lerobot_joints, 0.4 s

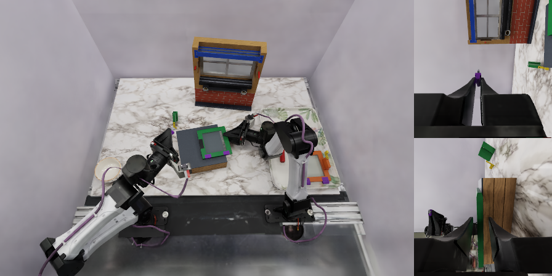R joints 14 125 39 79 -53 81, 348 -58 70, 39 92 -7, 3 -9 -100, 27. L joints -44 24 26 -2 -8 90, 232 170 287, 82 -58 -1, -1 1 -100, 9. Camera -167 47 949, 50 -1 -87, -2 -100 0
{"right_j1.pos": 13.6, "right_j2.pos": 125.2, "right_j3.pos": 39.5, "right_j4.pos": 79.1, "right_j5.pos": -53.4, "right_j6.pos": 81.0, "right_grip.pos": 33, "left_j1.pos": -43.9, "left_j2.pos": 24.3, "left_j3.pos": 25.5, "left_j4.pos": -1.5, "left_j5.pos": -8.0, "left_j6.pos": 89.7, "left_grip.pos": 11}

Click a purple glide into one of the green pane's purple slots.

{"right_j1.pos": 14.0, "right_j2.pos": 125.2, "right_j3.pos": 40.2, "right_j4.pos": 78.2, "right_j5.pos": -53.2, "right_j6.pos": 81.6, "right_grip.pos": 32, "left_j1.pos": -43.9, "left_j2.pos": 24.3, "left_j3.pos": 25.5, "left_j4.pos": -1.5, "left_j5.pos": -8.0, "left_j6.pos": 89.7, "left_grip.pos": 0}
